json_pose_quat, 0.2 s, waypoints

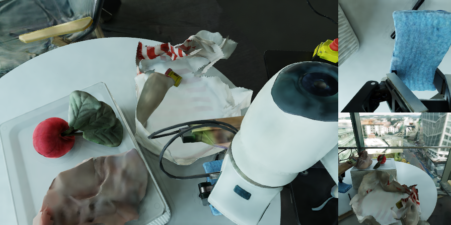R 402 289 125, 1 18 -98, -97 -22 -5, 55. Camera 518 345 621, 4 -46 -89, -100 -9 0
{"arm": {"position": [0.402, 0.289, 0.125], "rotation": [0.073, -0.779, 0.620, 0.053], "gripper": 0.055}}

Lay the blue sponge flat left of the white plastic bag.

{"arm": {"position": [0.407, 0.343, 0.059], "rotation": [0.071, -0.781, 0.618, 0.053], "gripper": 0.014}}
